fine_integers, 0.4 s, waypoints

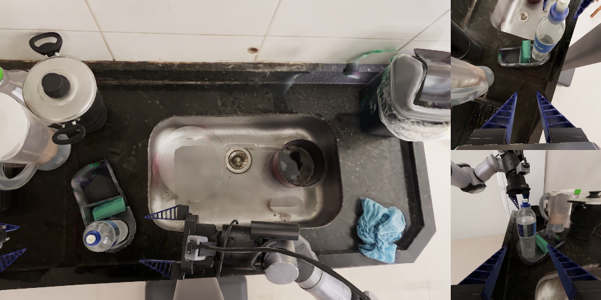R 246 98 305, 10 99 -8, 99 -10 -4, 88. L 259 340 337, 17 -45 -88, -94 -35 0, 44. Camera 306 2 1004, 18 -11 -98, -4 -99 11
24620,9775,30531,-13606,-11835,-12140,8767,25939,34047,33697,22944,-15992,5934,4445

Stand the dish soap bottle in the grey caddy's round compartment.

24145,5276,33894,-13262,-11932,-12483,8806,25936,34035,33699,22926,-16022,5952,4468
